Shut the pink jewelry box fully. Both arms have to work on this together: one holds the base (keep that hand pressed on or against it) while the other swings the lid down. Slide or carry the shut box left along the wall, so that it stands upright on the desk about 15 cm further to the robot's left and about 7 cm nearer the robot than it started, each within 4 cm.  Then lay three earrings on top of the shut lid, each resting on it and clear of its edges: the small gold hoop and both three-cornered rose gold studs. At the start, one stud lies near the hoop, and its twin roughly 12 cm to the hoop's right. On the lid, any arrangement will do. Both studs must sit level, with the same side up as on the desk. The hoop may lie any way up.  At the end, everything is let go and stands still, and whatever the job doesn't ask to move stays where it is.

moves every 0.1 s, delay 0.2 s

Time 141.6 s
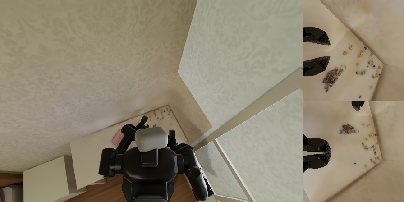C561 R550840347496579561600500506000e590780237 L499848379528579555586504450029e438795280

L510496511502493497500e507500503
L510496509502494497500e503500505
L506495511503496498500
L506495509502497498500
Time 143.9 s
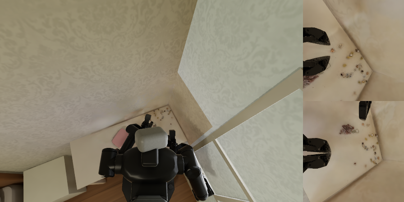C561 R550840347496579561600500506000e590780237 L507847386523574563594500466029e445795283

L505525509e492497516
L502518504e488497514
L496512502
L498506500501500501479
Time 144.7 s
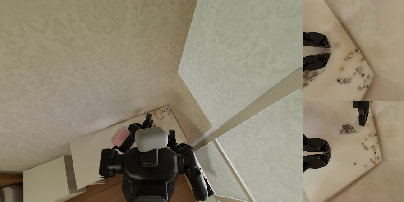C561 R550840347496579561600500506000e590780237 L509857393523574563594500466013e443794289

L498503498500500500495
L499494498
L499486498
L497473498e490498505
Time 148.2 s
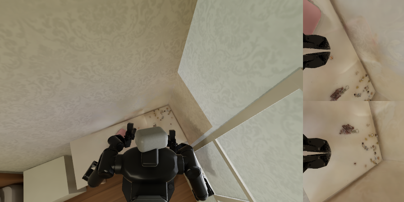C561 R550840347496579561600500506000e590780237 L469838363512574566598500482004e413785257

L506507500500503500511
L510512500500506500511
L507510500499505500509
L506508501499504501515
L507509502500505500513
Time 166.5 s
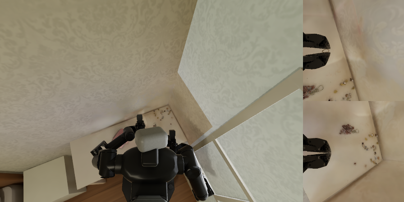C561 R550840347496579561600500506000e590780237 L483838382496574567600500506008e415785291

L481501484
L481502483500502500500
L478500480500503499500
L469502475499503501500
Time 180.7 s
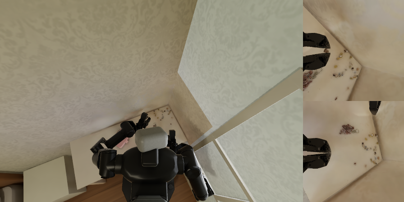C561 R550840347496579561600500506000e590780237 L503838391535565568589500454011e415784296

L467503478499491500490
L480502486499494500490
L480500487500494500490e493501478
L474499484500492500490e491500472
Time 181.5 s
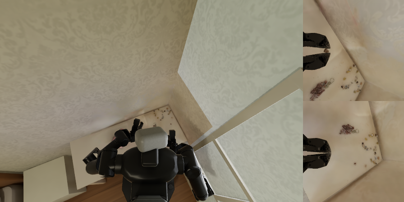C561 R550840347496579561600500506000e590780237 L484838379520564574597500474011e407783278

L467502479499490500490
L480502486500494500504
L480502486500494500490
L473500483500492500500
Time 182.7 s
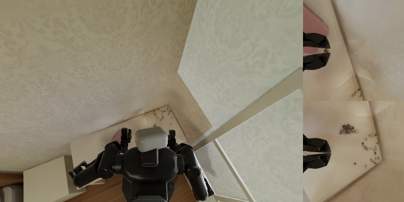C561 R550840347496579561600500506000e590780237 L455838360500564577600500500011e394770256

L479510486499500501504
L482508489
L486505492500500501490
L492504495
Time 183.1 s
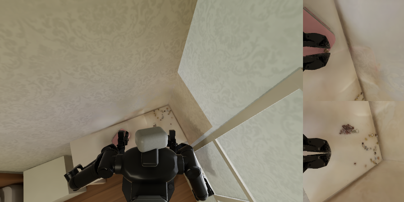C561 R550840347496579561600500506000e590780237 L449840356500564577600500500011e391765252

L494505496500500500504
L494505497
L494506496499500500490
L495505497
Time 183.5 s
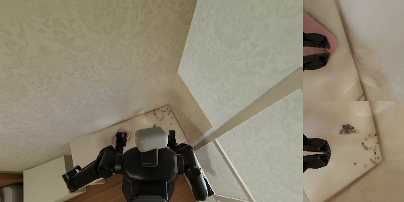C561 R550840347496579561600500506000e590780237 L445841353500564577600500500011e389762251

L496505498500500500504
L496505498
L497505499500500500490
L499506499
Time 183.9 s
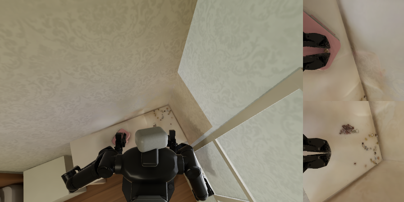C561 R550840347496579561600500506000e590780237 L444843352500564577600500500011e388761250

L500504499500500500504
hold
L500500500500500500490
hold
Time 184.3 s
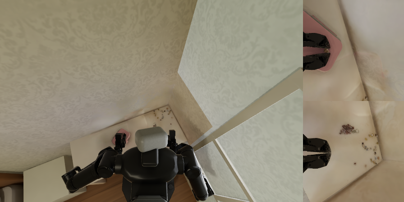C561 R550840347496579561600500506000e590780237 L443844352500564577600500500011e389761250

L500500501500500500517
L500500501500500500517
L500500500500500500515
L500501500500500500507
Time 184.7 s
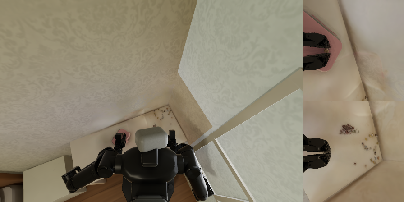C561 R550840347496579561600500506000e590780237 L443844352500564577600500500011e389761250

hold
hold
hold
hold
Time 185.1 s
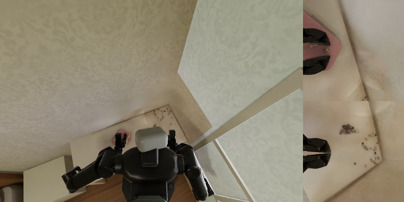C561 R550840347496579561600500506000e590780237 L443845352500564577600500500026e389761250

L500494500
L500488500
L498477496500500500516
L497471492500500500516
L494468481500500500534
L491469472500500500527
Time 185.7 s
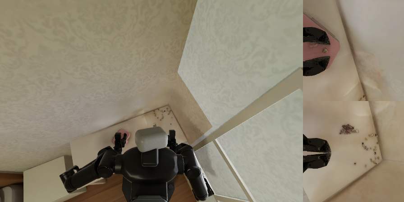C561 R550840347496579561600500506000e590780237 L443839351500564576600500500033e386757250

L493480474499501501540e486464498
L496488482500501501529e493477496
L497494491500500500519
L499498496500500500508
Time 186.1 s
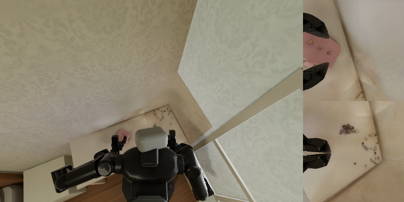C561 R550840347496579561600500506000e590780237 L440829343500564577600500500072e379744251

hold
hold
hold
hold
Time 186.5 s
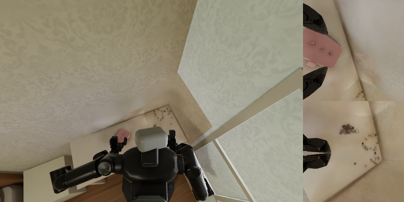C561 R550840347496579561600500506000e590780237 L440828341500564577600500500086e379741250

hold
hold
hold
hold
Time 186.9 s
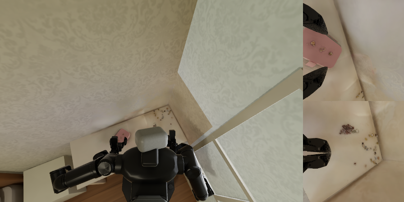C561 R550840347496579561600500506000e590780237 L440828341500564577600500500086e379741250

hold
hold
hold
hold
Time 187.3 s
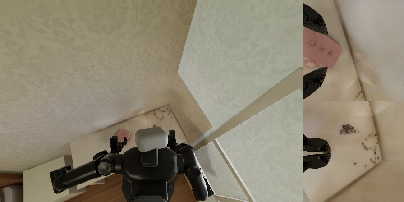C561 R550840347496579561600500506000e590780237 L440828341500564577600500500086e379741250

hold
hold
hold
hold
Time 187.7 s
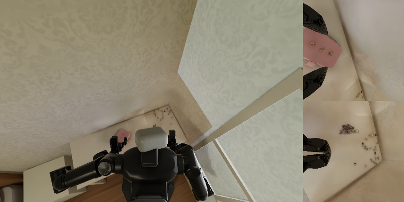C561 R550840347496579561600500506000e590780237 L440828341500564577600500500086e379741250

done
